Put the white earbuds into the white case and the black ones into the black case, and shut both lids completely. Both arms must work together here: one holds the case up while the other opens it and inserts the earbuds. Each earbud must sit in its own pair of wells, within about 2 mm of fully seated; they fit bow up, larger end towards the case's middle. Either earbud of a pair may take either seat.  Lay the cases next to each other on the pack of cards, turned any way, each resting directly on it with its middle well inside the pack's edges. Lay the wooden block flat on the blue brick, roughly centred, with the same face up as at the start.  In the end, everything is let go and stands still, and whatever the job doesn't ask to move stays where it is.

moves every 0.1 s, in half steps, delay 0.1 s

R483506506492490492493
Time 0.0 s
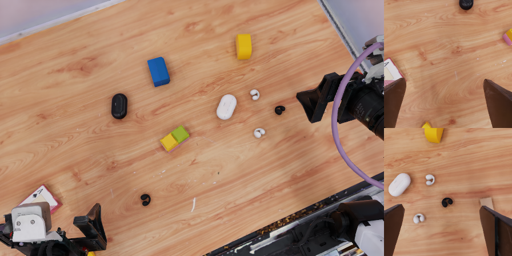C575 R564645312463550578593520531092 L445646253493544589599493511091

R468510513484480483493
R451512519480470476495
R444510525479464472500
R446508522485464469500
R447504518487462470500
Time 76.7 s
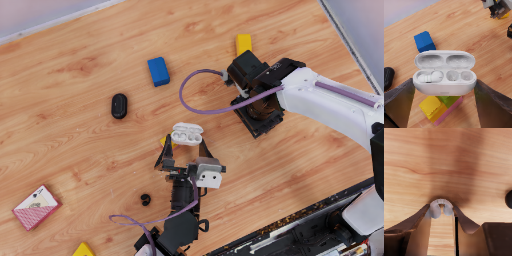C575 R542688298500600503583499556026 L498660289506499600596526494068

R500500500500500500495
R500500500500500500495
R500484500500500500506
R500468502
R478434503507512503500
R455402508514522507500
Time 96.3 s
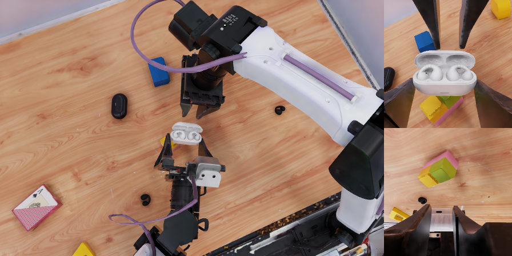C575 R499660302475597496597525496027 L498660289506499600596526494068

R496494493
R498492498
R498488502
R500488502
R500490500
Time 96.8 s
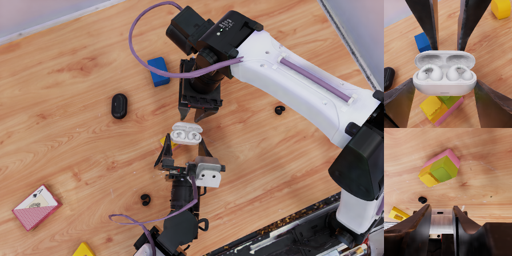C575 R498661301474597495597526496027 L498660289506499600596526494068

R502494500
R502498500
hold
R502504500
R502504500
R502504500
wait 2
R501500494499500496495
R501498487499502496495
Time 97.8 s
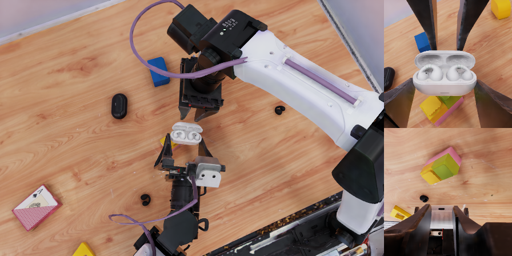C575 R498659301473596496596526496027 L498660289506499600596526494068

R502496479499502496495
R502494471
R503490469
R503484467
R502486463
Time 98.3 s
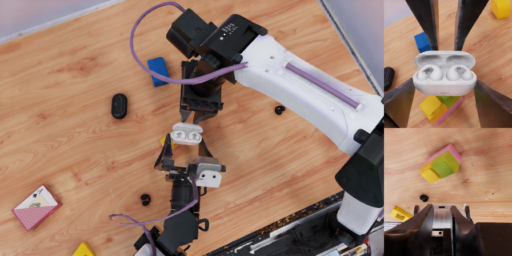C575 R498659299474596497596526495022 L498660289506499600596526494068

R502492461
R502498465
R502500473
R502500483
R502500483
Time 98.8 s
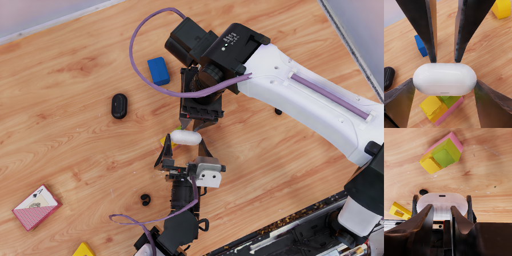C575 R498658295474596498596526495022 L498660289506499600596526494068

R504492483
R507486484
R509476486
R510466490
R508468490
R505472493
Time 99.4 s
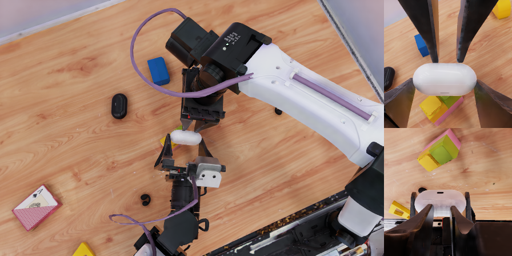C575 R500656293475597496597524494022 L498660289506499600596526494068

R502478498
R500480498
R498480500
R498480500
R496482501
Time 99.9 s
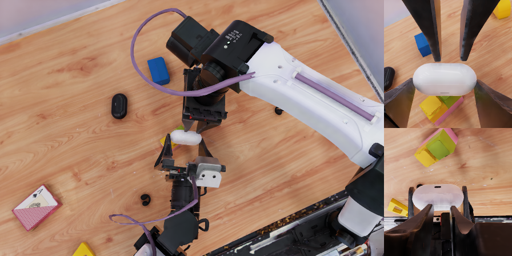C575 R500655293476597495597524494022 L498660289506499600596526494068

R498488500
R500494498
hold
hold
hold
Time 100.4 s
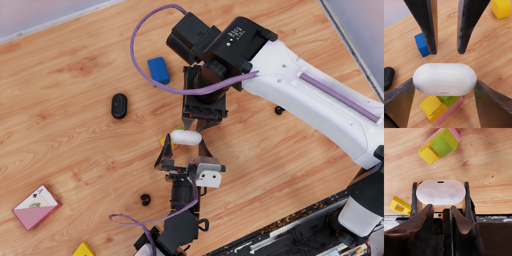C575 R500653293475597496597525494022 L498660289506499600596526494068

hold
R503486503502498500520
R508472507502498500520
R526454523504504501515
R544448540507510503500
R567468553509520504500 L500478500
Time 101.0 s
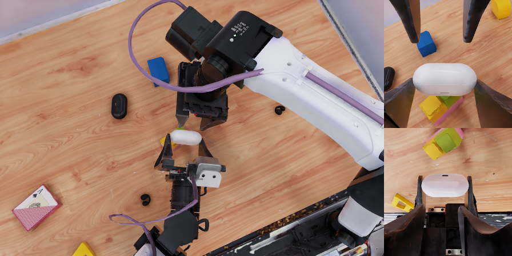C575 R500648294473596498596527495041 L498660289506499600596526494068

R582486566513528505500 L500458502
R569504554513524503500 L500452502
R567522553515524503500 L485452518494500511490
R562534560517526504500 L470464533487498523490
R555540555515524503500 L468484534482498529490
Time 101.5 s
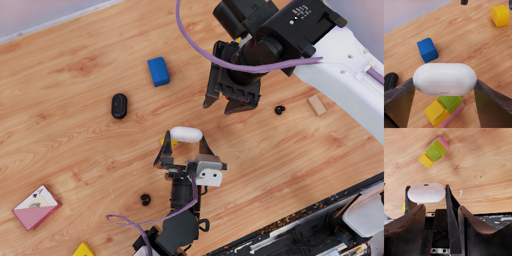C575 R513644301469595506593531484041 L498654290506499600596526495068

R538528551515520501500 L453504539473498537490
R515516540513512501500 L447518538466500542490
R488526519512490499500 L433526539461502547490
R476536503514474497500 L423526540457502548490
R465542491516460499500 L416528529455504547490
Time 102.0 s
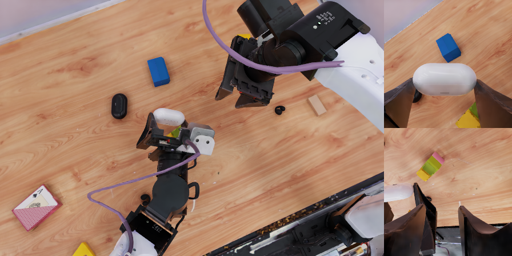C575 R518645305467593514591535480041 L487654300500513599590543494068

R458548485518452498500 L416528520453506545490
R472544494514464497500 L442522507462506533490
R472544496514462499500 L438520499460506531490
R468546495514460499500 L434518496459508529490
R472546494510466498500 L443510494466508524490
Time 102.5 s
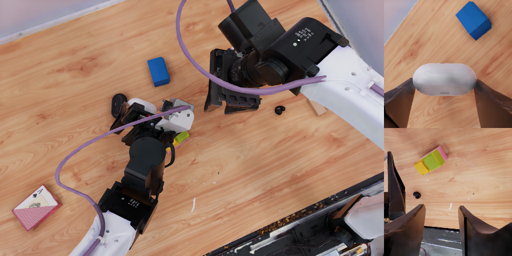C575 R512648301463592514593537505041 L473659305495535594579558483068

R467548489510462498500 L428506489464506522490
R466552487510460500500 L424506482460506521490
R471554490508466498500 L437502483465506518490
R468556486510462498500 L427500477463506516490
R466554487510460498500 L425504465458508515490
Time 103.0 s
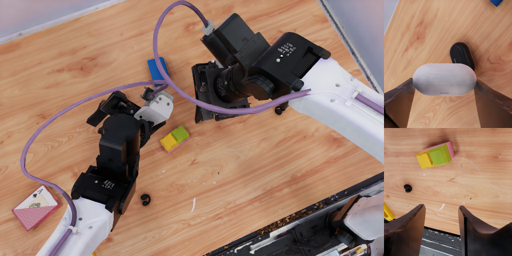C575 R506651296459590512588536530041 L458662306490553584572563469068

R469552488510464498500 L435504465460508513490
R468554485510462500500 L429500456459508511490
R467556483510462500500 L429498448457510509490
R470554486510464500500 L437498446459510509490
R468552485510464500500 L433492439458510505490
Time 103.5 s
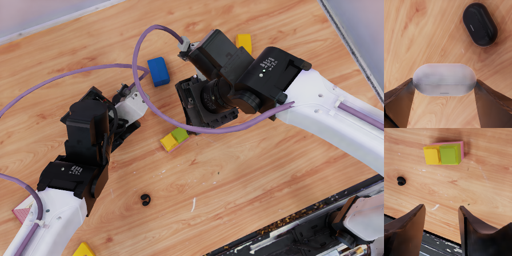C575 R501654292456589509580535549041 L446663302488568572568559456068

R467554483510462500500 L435492428455510502490
R470554484510464500500 L443492427457510499490
R469556480511462502500 L443490418456510497490
R469556480511462502500 L447490409454510494490
R469554482511464502500 L455488407455510491490
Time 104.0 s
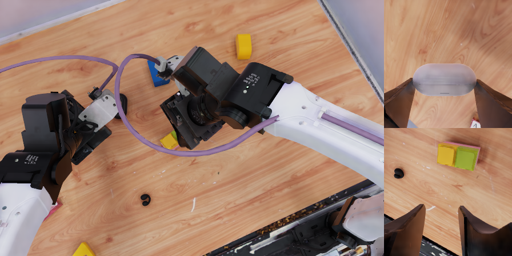C575 R496657287452588505565532569041 L431663293488583554566547442068

R469552480511462502500 L455484399455510489490
R469554478511462502500 L462484392456510485490
R471554478511464502500 L470484390457510483490
R470556476511462502500 L475482385456508479490
R470556476513462503500 L480480380458508475490
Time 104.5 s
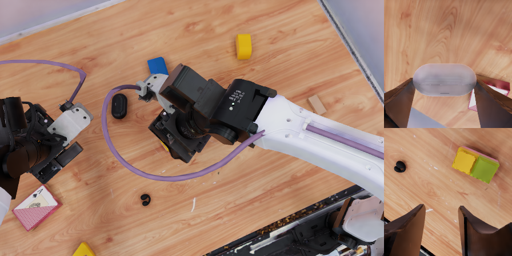C575 R491660281449586501547527584041 L420661280494593536568530433068

R471554478513462503500 L488480382459508474490
R470554474513460505500 L494498379461508470490
R467554470513458505500 L504512378460508468490
R472552475511464504500 L511516393467508470490
R474552475511466504500 L520542414474508477490
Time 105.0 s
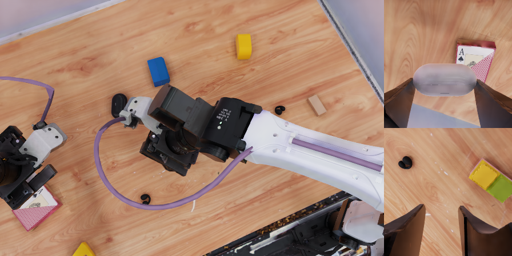C575 R487663276447584496528522593041 L414661267504598521570512430068

R476550477511466504500 L530570432480508482490
R476552473511466504500 L533590444484506485490
R479548480509472502500 L524566462491504488490
R476552473509468504500 L518536478496502491490
R474556467511462506500 L515514484496502493490
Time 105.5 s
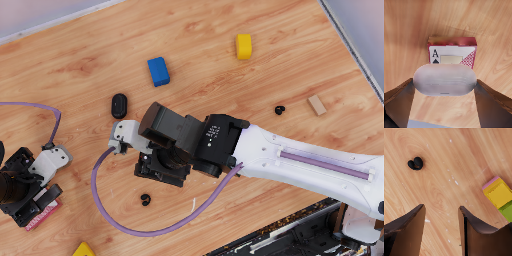C575 R484665270445583492509516598041 L415672259510599513569502428068

R470560455516452509500 L516510480494502491490
R469560452516450509500 L516510472490502490490
R474552465512460508500 L520510469490502490490
R476548473512466508500 L519510467490502490490
R481546480510472508500 L517510467488502490490
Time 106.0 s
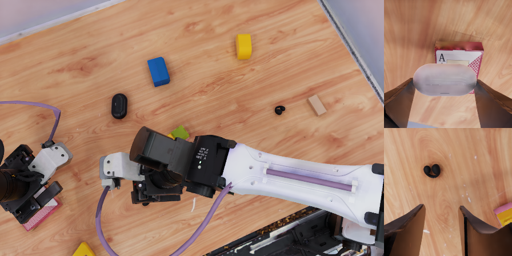C575 R480669262444581485484507598041 L415673260510598516569504428068

R483548477510474506500 L513506475490502494490
R485548479507476505500 L508500482495500495490
R486546481505480503500 L504498489
R491550486502484502500 L502498491
R494554489502488500500 L500496498
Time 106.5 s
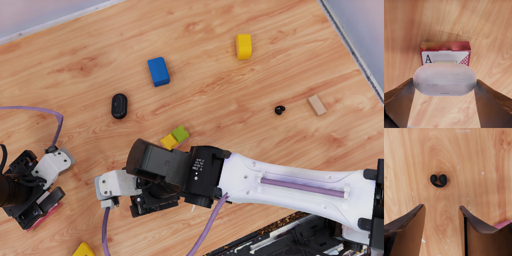C575 R477671258442579482470500595041 L417674257514598511569498427068

R496556491502490500500 L500496502
R496552493500492500500 L500496502
R497546495500494500500 L498496502
R497540497 L498496502
R497538497
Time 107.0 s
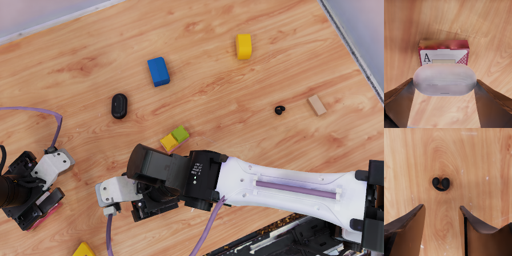C575 R476673257442579481467498594041 L417674257514598512569499427068

R499538496
R499538496
R502534498
R500522498
R498506498
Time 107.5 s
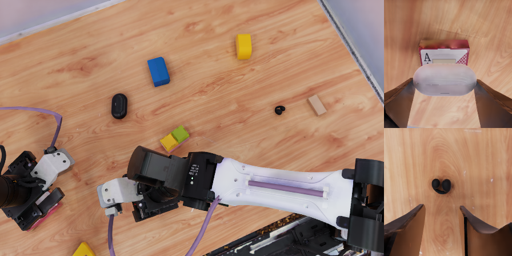C575 R477678257443580480466499594041 L417674257514598512569499427068

R496496501
R498496500
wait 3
L498504502500488502490
L498510502498476502490
L498514502498466502490
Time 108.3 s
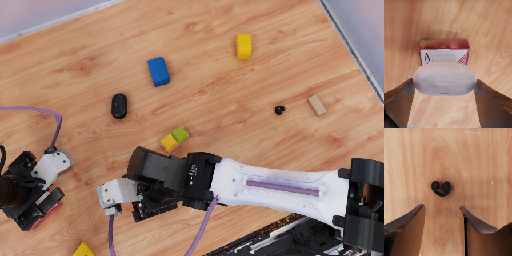C575 R476678257442579480466499594041 L417674257514598512570499428068

L498518502498458502490
L497524503498468502490
L495526503499478504490
L495528503499486504490
L495526503499492504490
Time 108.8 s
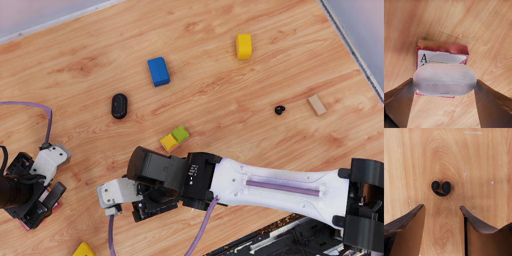C575 R476678257442579480466499594041 L418676256513598514580498440068

L493526504499494504490
L493528504497496505490
L494526501497496505490
L494526501497496503490
L494526499497496503490
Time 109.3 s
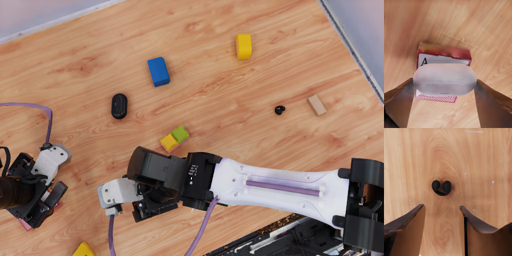C575 R476678257443580480466499594041 L417678257512598515581499442068

L494522501
L496520501
L496518501
L498518498495498503490
L498518498495498503490
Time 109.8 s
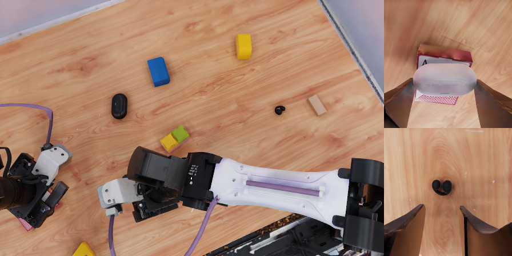C575 R476678257443580480466499594041 L417679257512598515581499442068

L498516498
L498510498
L498506500
L498506500
L498506500
